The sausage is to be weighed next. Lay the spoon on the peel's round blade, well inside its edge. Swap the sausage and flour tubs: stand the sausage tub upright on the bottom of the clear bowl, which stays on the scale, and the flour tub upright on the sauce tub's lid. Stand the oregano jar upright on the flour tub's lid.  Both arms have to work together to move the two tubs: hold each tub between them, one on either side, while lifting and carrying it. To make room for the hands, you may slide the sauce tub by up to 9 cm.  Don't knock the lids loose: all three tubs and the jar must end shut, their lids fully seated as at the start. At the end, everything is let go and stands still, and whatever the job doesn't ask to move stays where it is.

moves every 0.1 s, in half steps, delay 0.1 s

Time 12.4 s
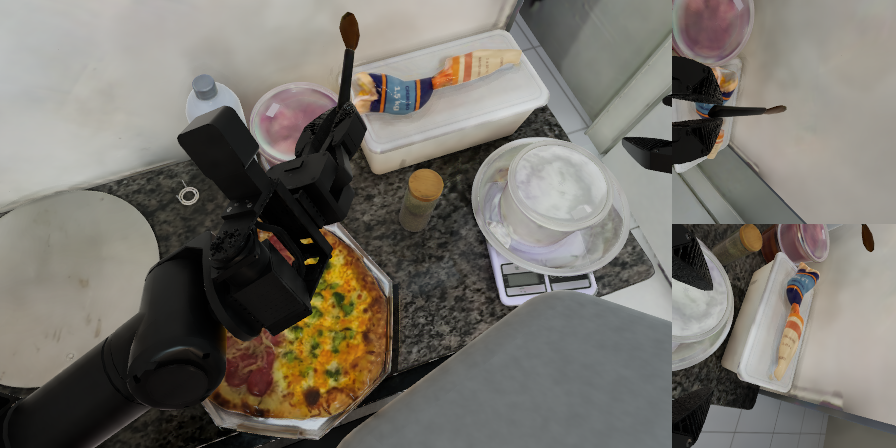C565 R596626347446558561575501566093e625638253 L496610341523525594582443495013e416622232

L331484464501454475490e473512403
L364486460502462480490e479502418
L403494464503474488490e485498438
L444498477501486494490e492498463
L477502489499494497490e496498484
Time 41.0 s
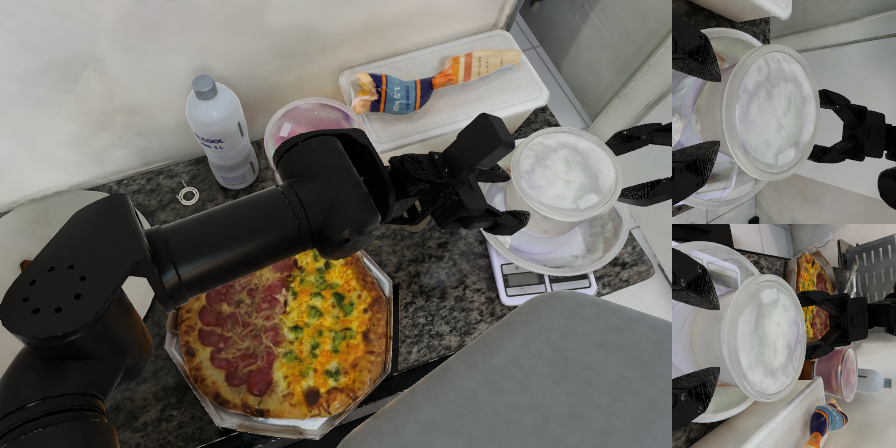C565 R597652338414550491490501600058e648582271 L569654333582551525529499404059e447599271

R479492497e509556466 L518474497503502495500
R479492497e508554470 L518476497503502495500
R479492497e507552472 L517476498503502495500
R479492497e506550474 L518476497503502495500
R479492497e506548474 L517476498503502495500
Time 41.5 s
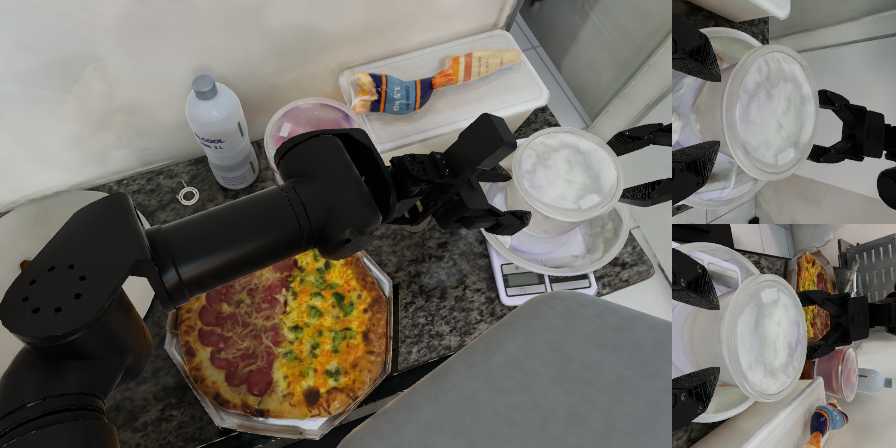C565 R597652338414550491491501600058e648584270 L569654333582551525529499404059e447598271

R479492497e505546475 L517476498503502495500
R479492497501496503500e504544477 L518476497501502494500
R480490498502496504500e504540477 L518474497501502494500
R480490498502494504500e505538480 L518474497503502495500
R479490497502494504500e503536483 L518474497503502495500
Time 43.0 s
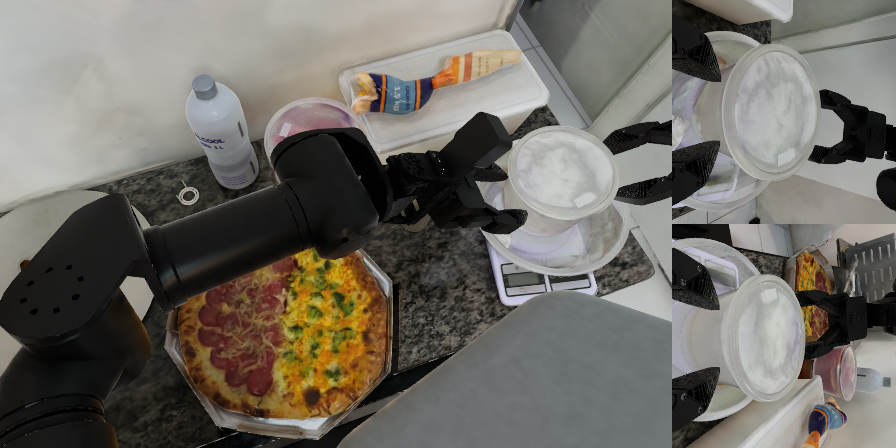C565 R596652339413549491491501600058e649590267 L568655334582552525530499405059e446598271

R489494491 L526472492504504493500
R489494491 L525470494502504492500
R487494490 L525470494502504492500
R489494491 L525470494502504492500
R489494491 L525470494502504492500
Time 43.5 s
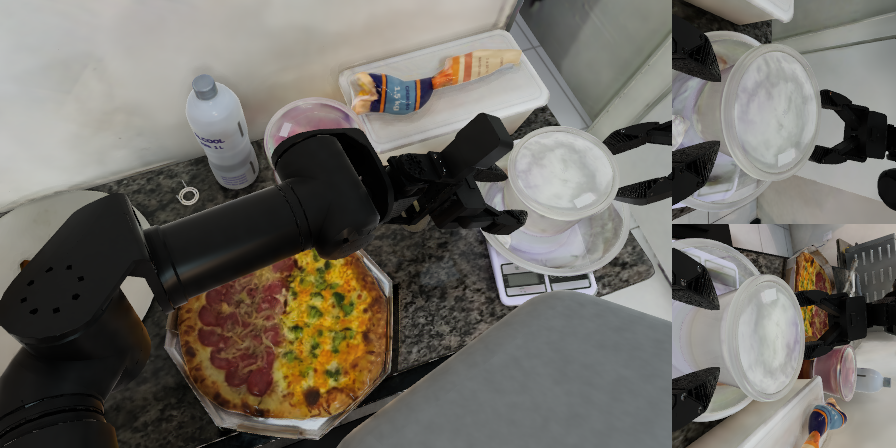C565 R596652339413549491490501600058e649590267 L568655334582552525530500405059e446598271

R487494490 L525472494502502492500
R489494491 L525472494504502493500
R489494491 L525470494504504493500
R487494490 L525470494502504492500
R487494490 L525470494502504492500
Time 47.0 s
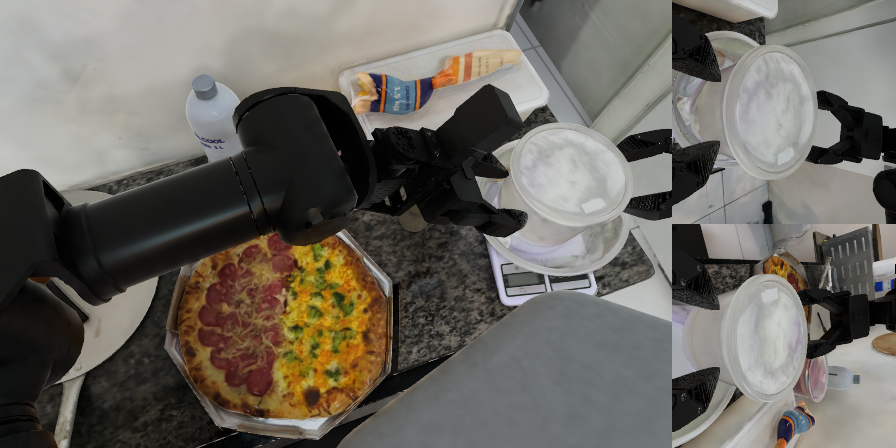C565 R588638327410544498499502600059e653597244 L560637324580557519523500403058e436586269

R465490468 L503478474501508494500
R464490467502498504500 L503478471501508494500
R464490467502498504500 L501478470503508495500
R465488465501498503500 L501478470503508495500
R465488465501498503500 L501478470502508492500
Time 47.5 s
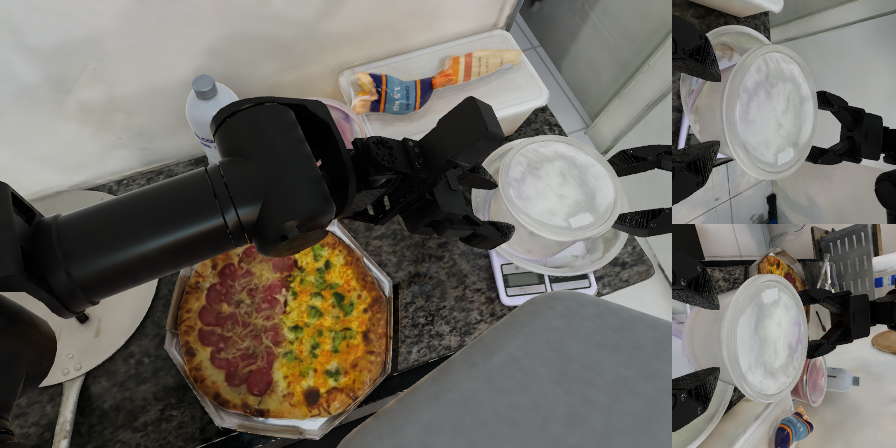C565 R584638322410544501502502600059e652599237 L555637319581557516520500402058e432585266

R464490467502498504500 L501480470502510492500
R462490466501498503500 L501480470501510494500
R465490465501498503500e500490477 L502482469500508496500
R464490467 L502482469503508495500
R464492467500498504500 L502484469503508495500
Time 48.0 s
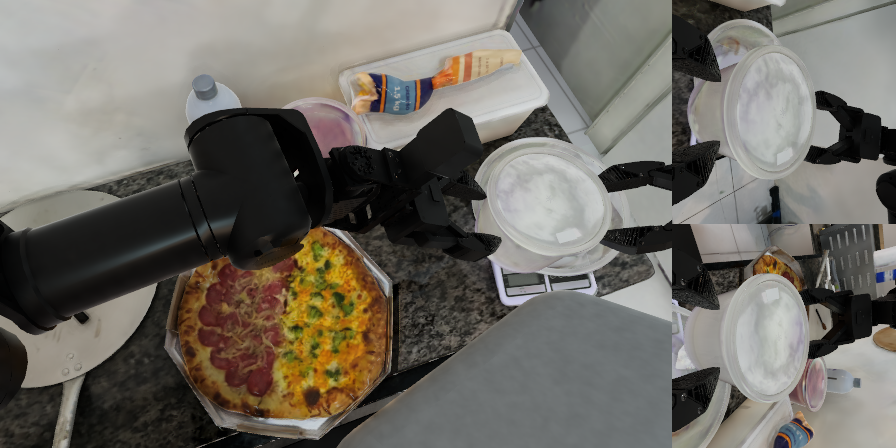C565 R579638317411545505506501600059e652599229 L550637315581556514516500401058e427585263

R463492464500498504500 L500486468501508494500
R463492464502498504500 L500488468501510494500
R462492466502498504500 L500488468501510494500
R463492464501498503500 L500488468500508496500
R463492464500498504500 L501490466500508496500
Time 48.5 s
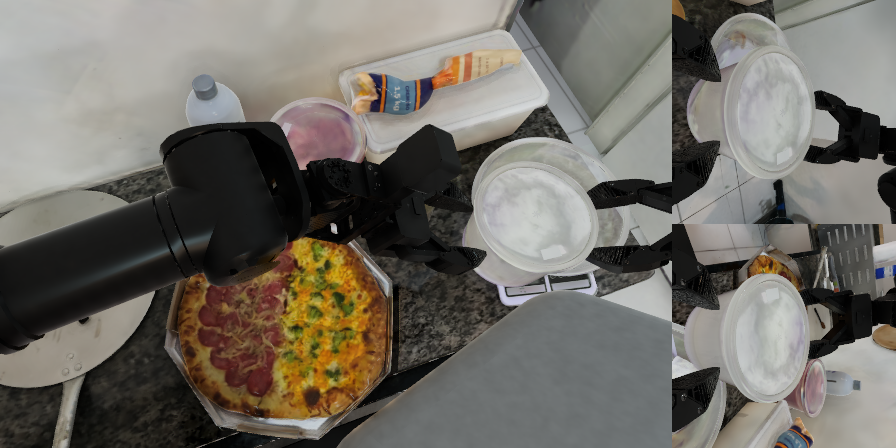C565 R574639311411544508509501600059e651598223 L545638311582556511513500401058e422585259

R464492467 L502488469501508494500
R463492469501498505500 L502490469501508494500
R462496466501500503500 L500492468500510496500
R461496463e495488476 L500492465500510496500
R463494464501498505500e496486479 L501492466501508494500
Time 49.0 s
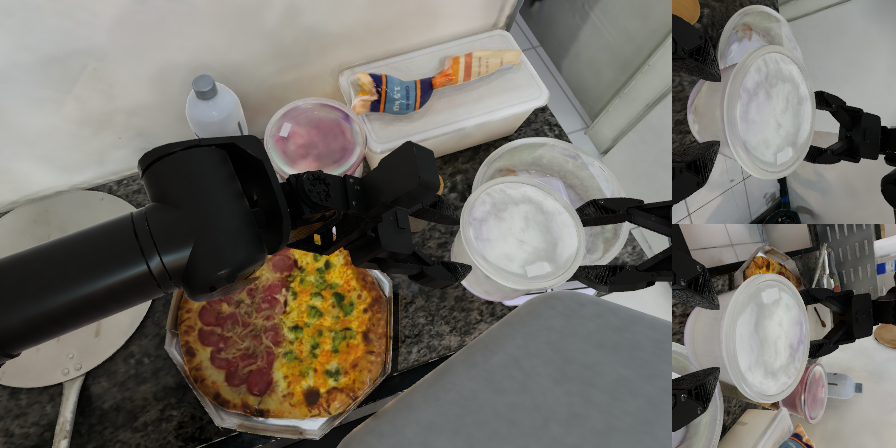C565 R570641306411545511513501599059e649598216 L541640307582556508509500400058e418585255

R463492464 L501490466501508494500
R461494463500498504500 L500492465499510495500
R460494465500500504500 L500494465499510495500
R462494466 L501494466500508496500
R464494467501498505500 L501494466500508496500
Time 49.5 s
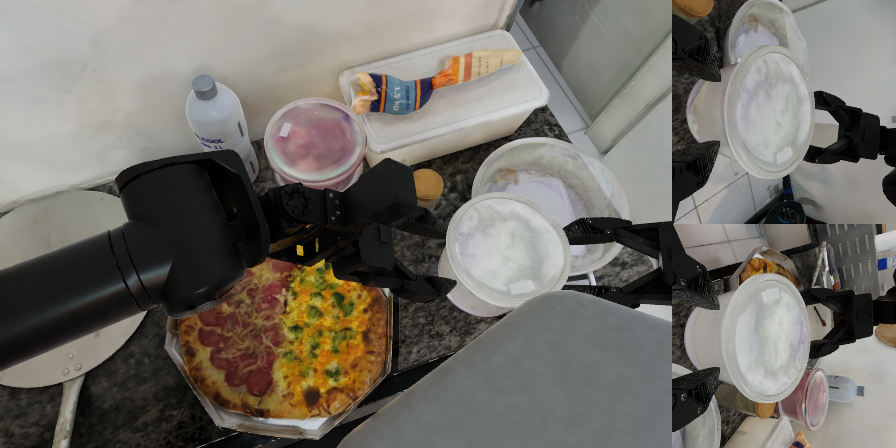C565 R565642301412545514516501599059e648596211 L536641302583556505506500400058e414586251

R462492466 L501494466500510496500
R462494466501498505500 L500494465499510495500
R460492465501498505500 L500496465500508493500
R460492465500500504500 L501498463501508494500
R464490470 L503496467500508496500
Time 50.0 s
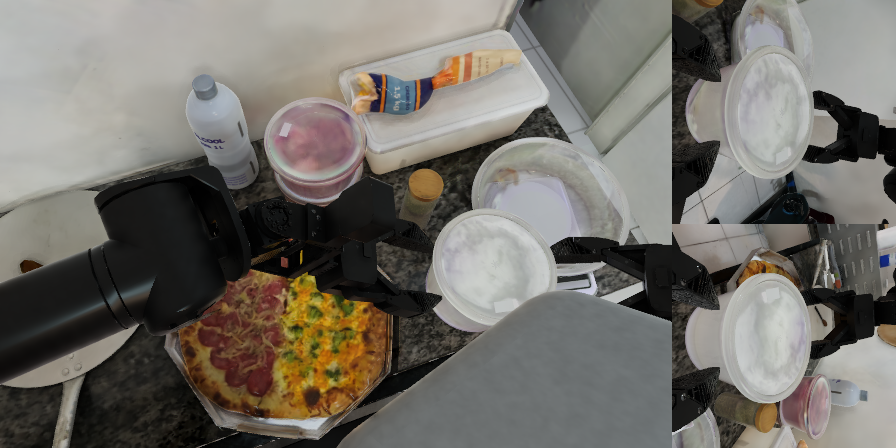C565 R561645295412545517520501598059e645595205 L532643298583556503503501400058e411587247

R465496473501498505500 L506500471499508495500
R467502474501498505500 L506506471499508495500
R467502474500496507500e501490498 L507508469499508495500
R472504481502496508500e505492507 L511512477500506496500
R477510484501494505500 L515516479500506496500
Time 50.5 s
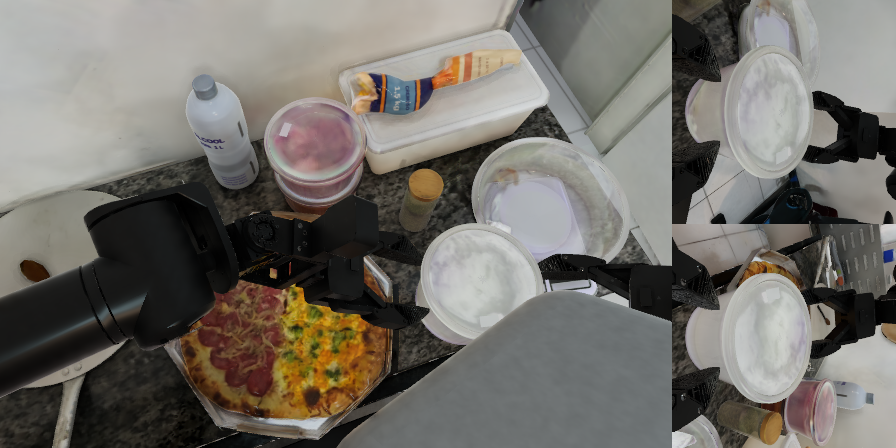C565 R557649292413545519522501598059e644594202 L529647295583556501500501400058e409588244

R478512487501494505500 L517518480499506495500
R478508490501496505500 L517514482499504495500
R478504490500496507500 L519512483499504495500
R480502491502496508500 L519508483499506495500
R479500492503496506500 L520506486500506496500
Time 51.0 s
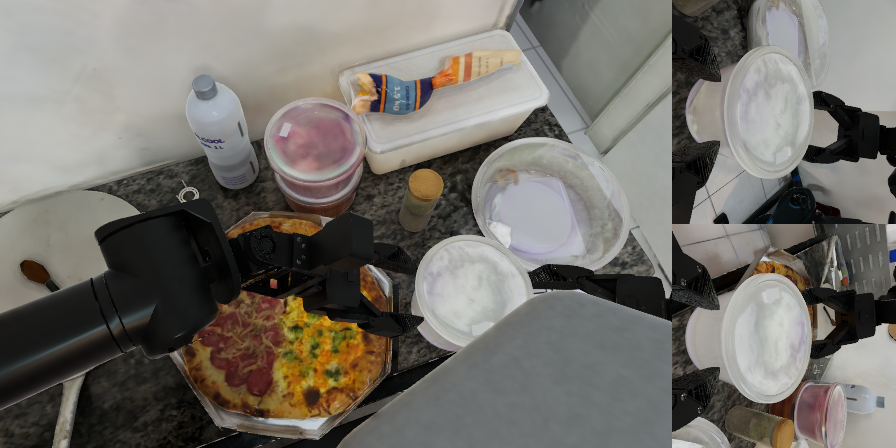C565 R557655291413546519522501598058e645594204 L528653294583556500500500400058e409592244

R479500492501494505500 L520504486500504496500
R479498492501494505500 L521504484500504496500
R479496492503496506500 L521502484500506496500
R479490492503496506500 L521496484499506495500
R479488492502496508500 L521496484499504495500
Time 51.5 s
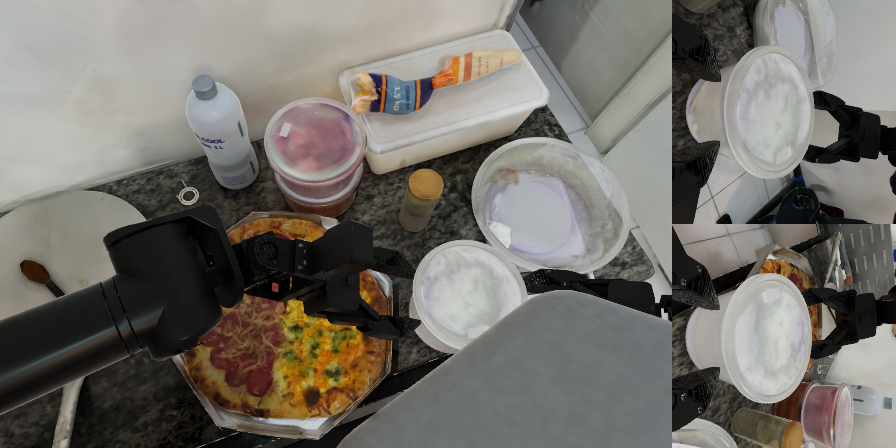C565 R557659291413546519522501597058e645596205 L528658294583556500500501400058e410593244

R481490493502494508500 L521496484501504494500
R481490493501494505500e506500513 L521496484501504494500
R479488492501494505500 L521494484499506495500
R480488491503496506500 L521494484499506495500
R480490491503496506500 L521494484499506495500
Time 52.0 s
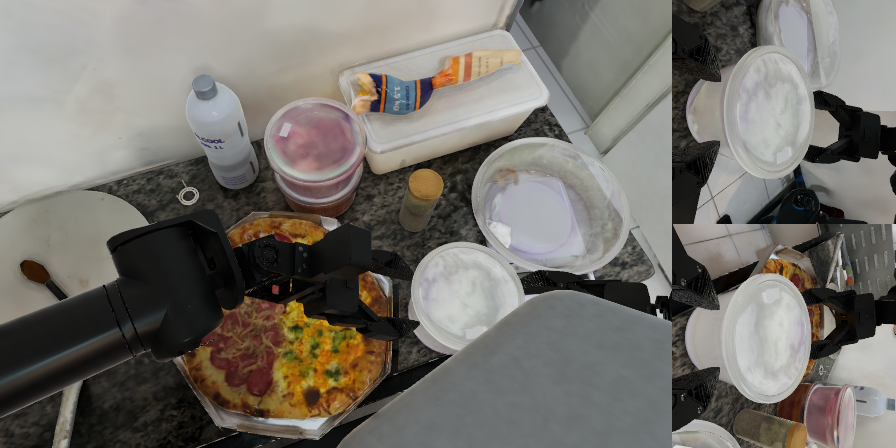C565 R557661291413546519522501598058e645597206 L528660294583556500500500400058e410594244

R481490493501496505500 L521496484500504496500
R481490493501496505500 L521494484501504494500
R481490493503494506500 L521494484501506494500
R481490493502496508500 L521494484499506495500
R481490493501496505500 L521494484499504495500
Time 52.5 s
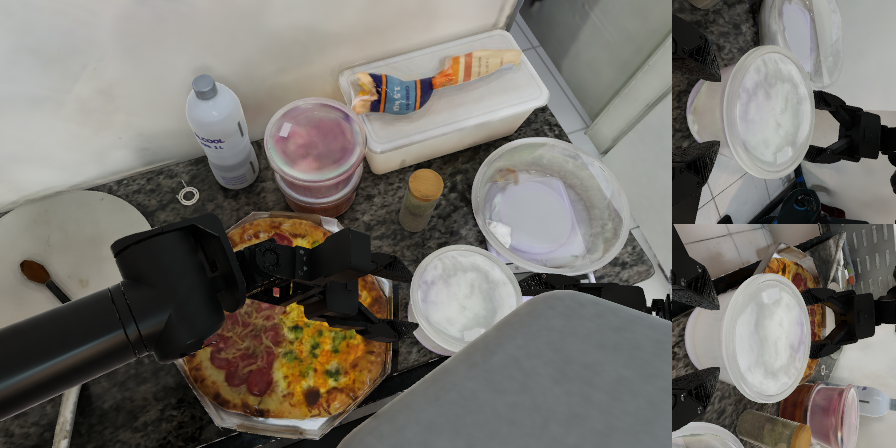C565 R557663290413545519522501598058e645597207 L528662294583556500500501400058e410596244

R482490492501496505500 L522494485499504495500
R481490493503496506500 L522494485500504496500
R481486493503496506500 L521490487501506494500
R481484493501496505500 L521488487501506494500
R481482493501496505500 L521486487500504496500
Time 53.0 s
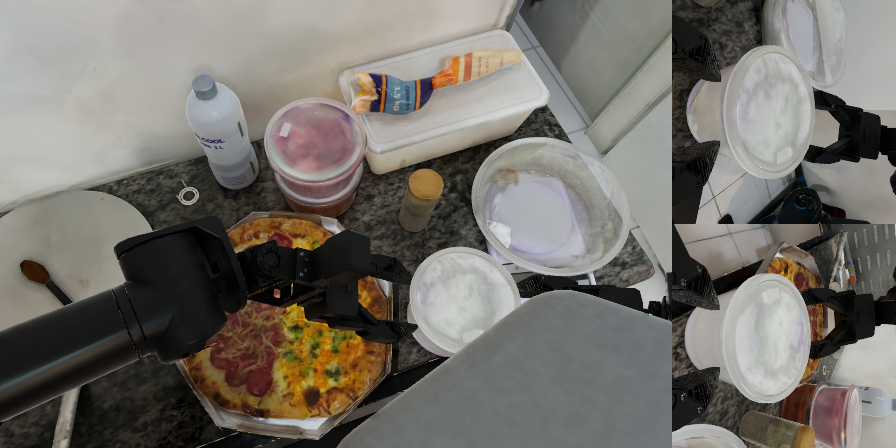C565 R557665290413546519522501598058e645598207 L528663294583556500500500400058e411596244

R481482493501494505500 L521486484500504496500
R481480493503494506500 L521484484499504495500
R481480493503496506500 L521484484500504493500
R481480493503496506500 L520484486500504493500
R481480493501496505500 L520484486500506496500
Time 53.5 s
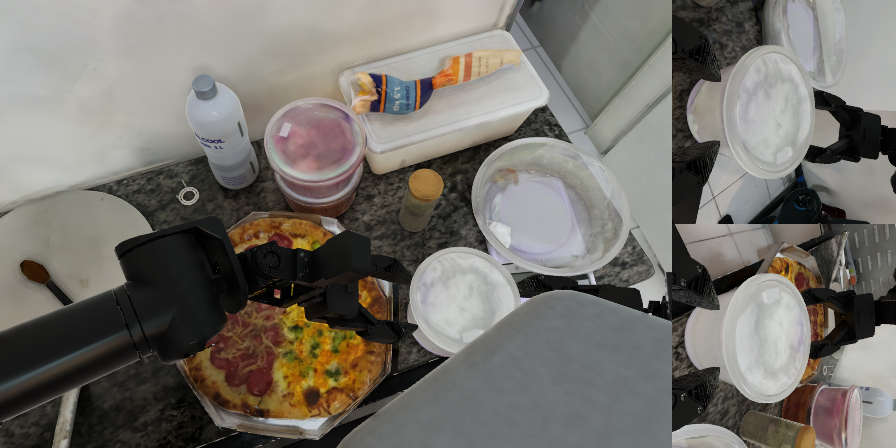C565 R557665290413546519522501598058e645598207 L528664294583556500500500400058e411596244

R481480493501496505500 L520484486500506496500
R481480493503496506500 L521484487500504496500
R481480493503496506500 L522484485500504496500
R481480493503496506500 L521484484500506496500
R481480493500496507500 L521484484500506493500
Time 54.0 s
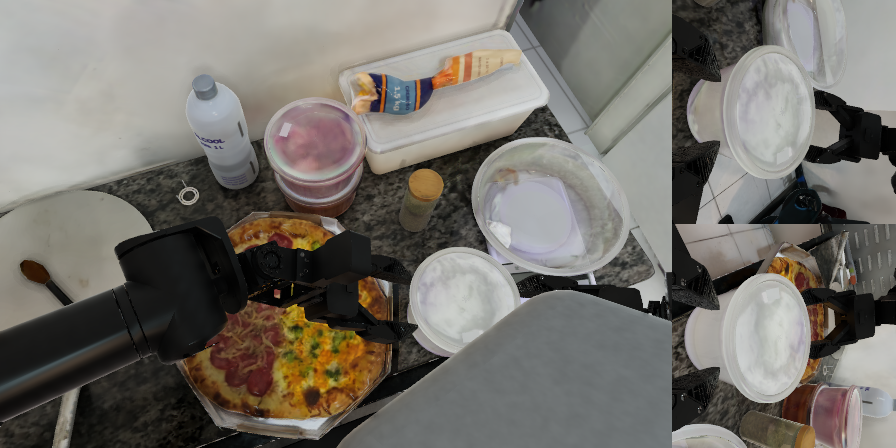C565 R557665290413546519522501598058e645598207 L528664294583556500500500400058e411596244

R481480493500496507500 L521484487500504493500
R481482493501496505500 L522484485500504496500
R481482493503494506500 L522484485500504496500
R481480493503494506500 L522484485501506494500
R481480493501496505500 L521484484500506493500
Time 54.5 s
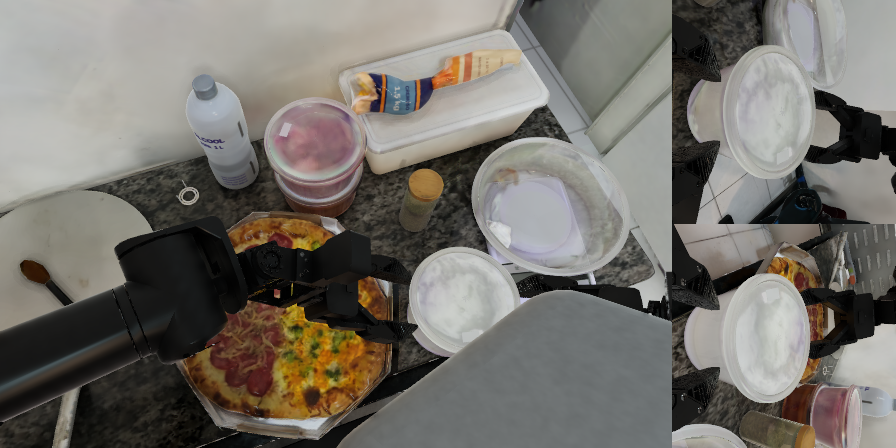C565 R557665290413545519522501598058e645598207 L528664294582557500500500400058e411596244

R481480493501496505500 L521484484499506495500
R481480493503496506500 L521484484499504495500
R481480493503496506500 L522484485500504496500
R481480493503496506500 L522484485500504496500
R481480493501496505500 L521484484499506495500
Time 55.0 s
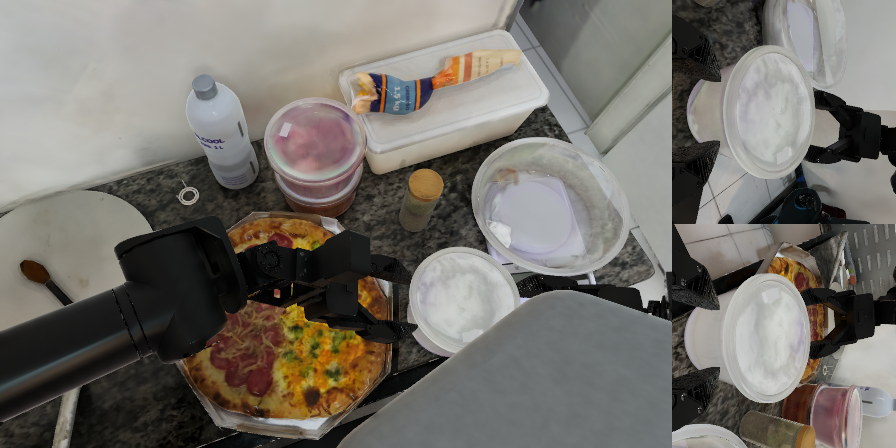C565 R557665290413546519522501598058e645598207 L528664294583556500500500400058e411596244

R481480493501496505500 L521484484500506493500
R481480493503496506500 L522484485501504494500
R481480493503496506500 L522484485500504496500
R481480493503496506500 L521484484499504495500
R481480493503496506500 L521482484499506495500
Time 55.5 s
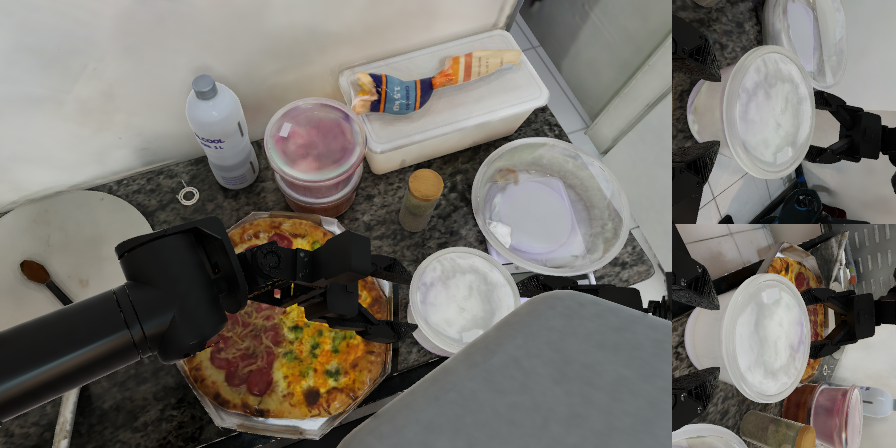C565 R557665290413546519522501598058e645598207 L528664294583556500500500400058e411596244

R481480493503496506500 L521482484500506493500
R481480493501496505500 L522484485501504494500
R481480493501496505500 L522484485501504494500
R481480493501496505500 L521484484500504496500
R479480492502494508500 L521484484499506495500
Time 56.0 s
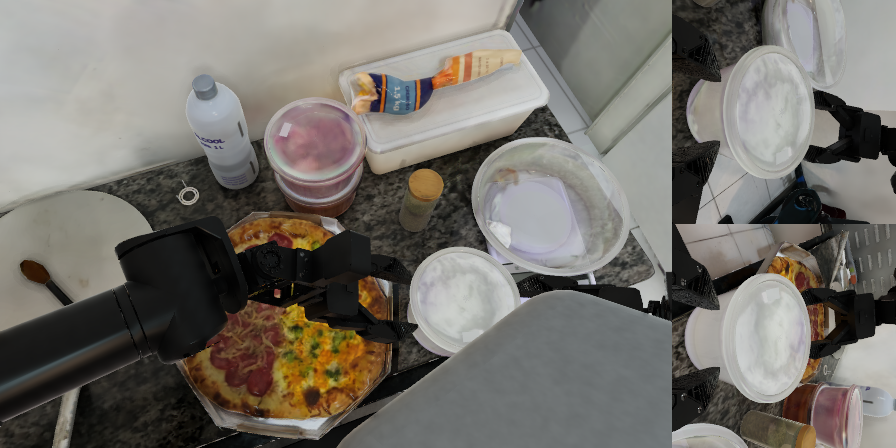C565 R557665290413546519522501598058e645598207 L528664294583556500500501400058e411596244

R479480492502494508500 L521484484499506495500
R481480493503496506500 L521484484500504493500
R481480493501496505500 L522482485501504494500
R481480493501496505500 L522482485501504494500
R481478493503496506500 L521482484500506496500
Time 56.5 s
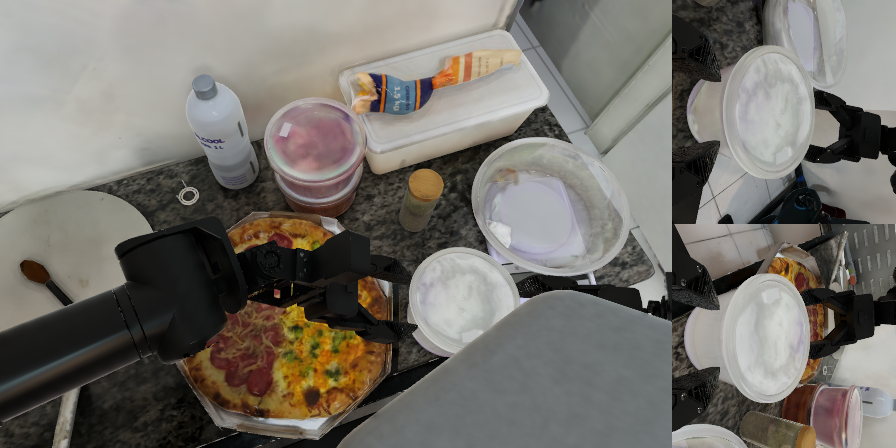C565 R557665290413546519522501598058e645598207 L528664294583556500500500400058e411597244

R481478493503496506500 L521482484500506496500
R481478493503496506500 L521484484499504495500
R479490492502496504500 L521496484501504491500
R477498491502496501500 L519508483502504489500
R476504490503496499500 L517516482500504488500
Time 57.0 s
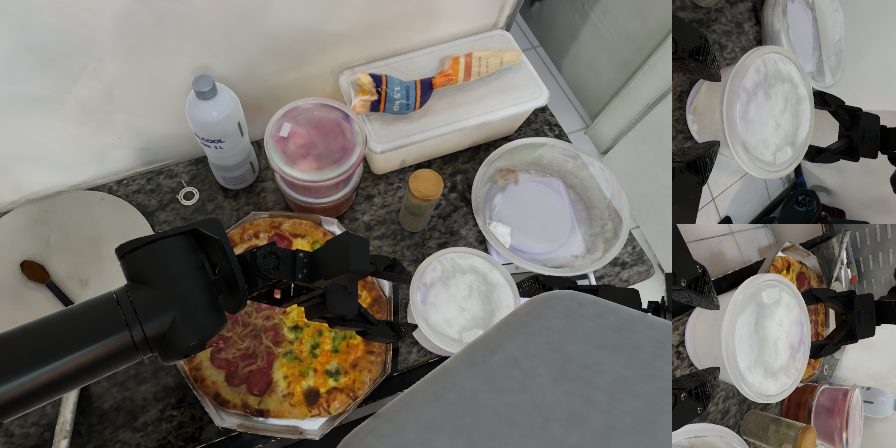C565 R557666290414547519522501598058e645598207 L528665294583555500500501400058e411597244

R476494493503494502500 L516508484499504490500
R476488493501494505500 L516500484500504493500
R478488494503496506500 L518496485500504496500
R479492492503496506500 L521496484499506495500
R481496493501496505500 L522496485500506493500
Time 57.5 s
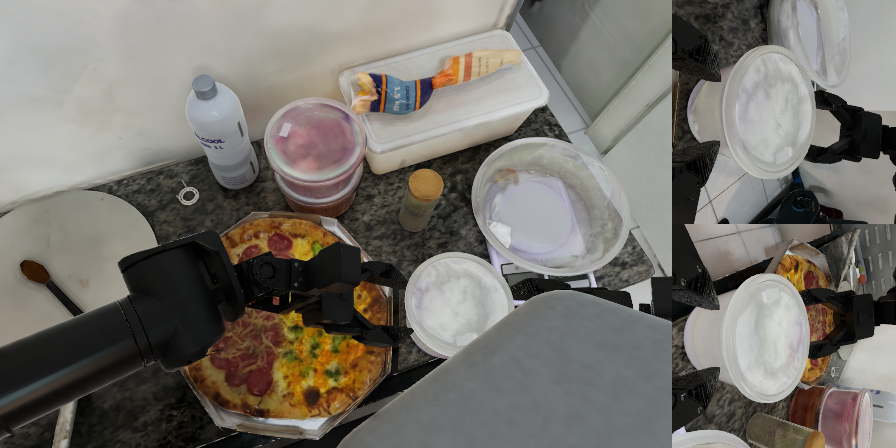C565 R556669290415548519522499598059e646599209 L527669294585553501500501400058e411600243

R484496491500496504500 L521496484500504496500
R487498490500496504500 L517496482500504496500
R488498488500496504500 L516496481498504496500
R491500488500496504500 L513498482498504496500
R494502487 L510500483498504496500
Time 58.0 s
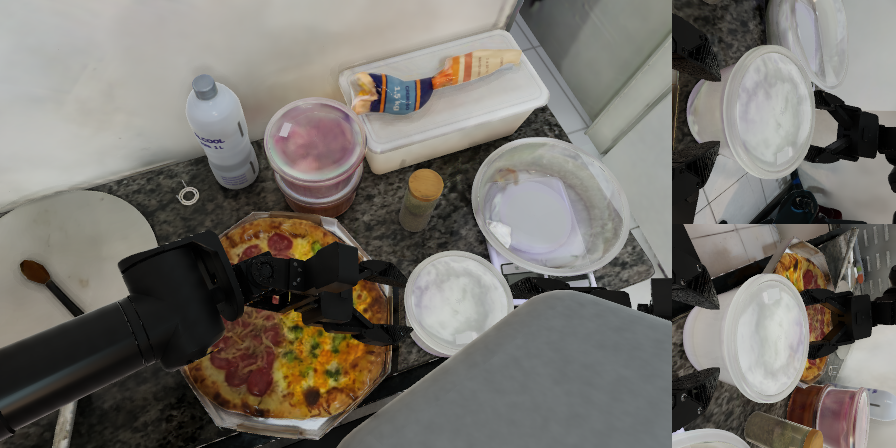C565 R556669291414547520522499598059e646600209 L527669294585552501500502400059e411601242

R495504488 L507500483498504496500
R503502488497496501514 L502500485499504497514
R509502489 L495500488
R514498492 L488496493
R520498498500502500493 L479496500499500502493
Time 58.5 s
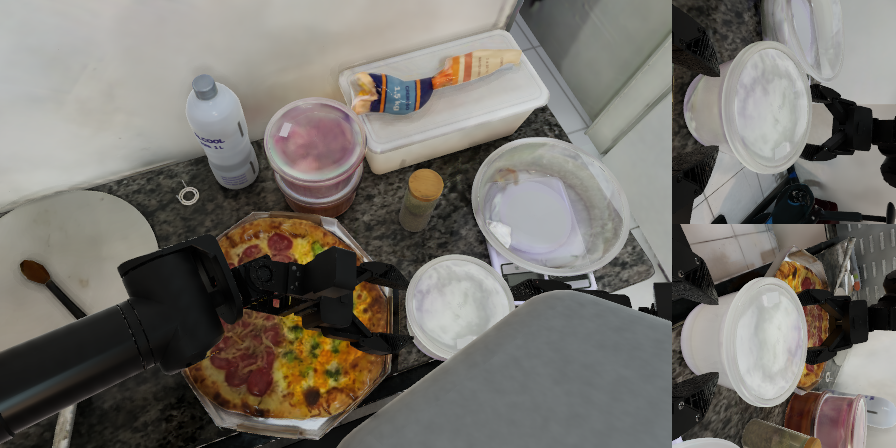C565 R556669289413545517519499598070e646600209 L528669292586550498497502400070e411601242

R523498497500502500489 L480494502499500502490
R522498499498502499491 L482494503500498500491
R519498499 L484496504
R517500498 L485496503
R515500497 L486494504
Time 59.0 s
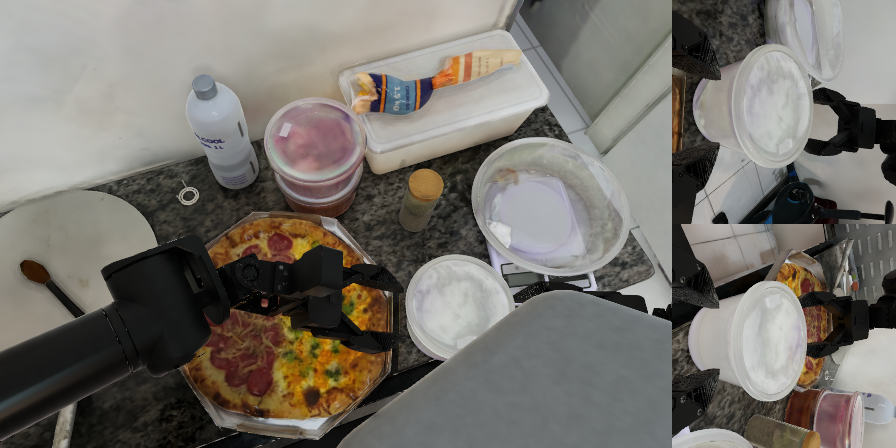C565 R559667288412545517519500598061e645598206 L524667291586550498497501400062e409600240

R515500497 L486494504
R515500497 L488496505
R514500499e504488500 L489496503
R514500499e503490502 L489496503
R514502499 L489496503
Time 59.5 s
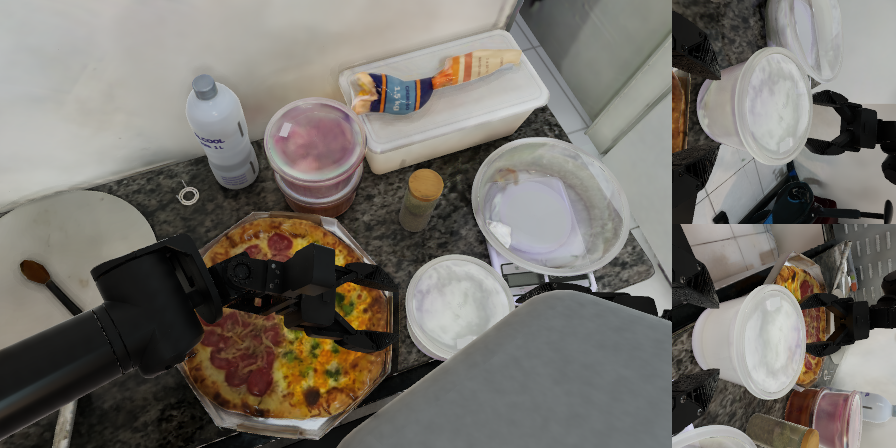C565 R561666287412545518519500598061e645596205 L522666291586550498497501400062e408599238

R512502500 L489496503
R513502498 L489496503
R513500498 L488496505
R514500499 L488496505
R514500499 L490496506
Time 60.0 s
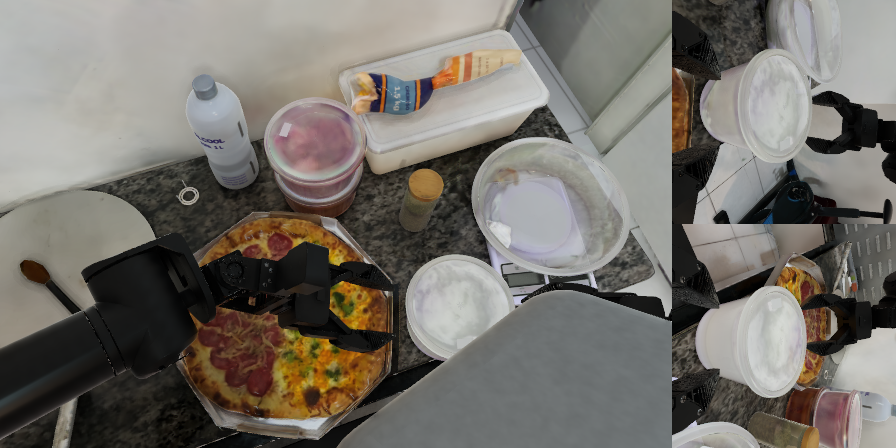C565 R563665287412545517519500598061e645595205 L520665291586550498497501400062e407598237

R514502499 L491496504
R512502500 L489496503
R509502501 L492498502
R507502500 L495500504
R507504500 L496502502
